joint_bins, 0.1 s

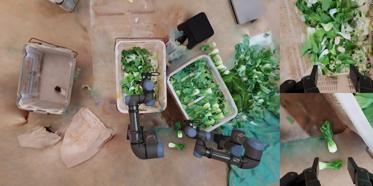R joints -6 -104 -91 -83 98 83, 150 38 398, -15 -13 -98, 1 -99 13, 48. L joints -77 -93 -96 -77 97 12, 535 503 462, 3 12 -99, 0 -99 -12, 53. Camera 565 617 2193, -7 -6 -100, 13 -99 5

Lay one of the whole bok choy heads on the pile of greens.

134 124 124 132 131 111 192 128 128 128 128 128 128 150
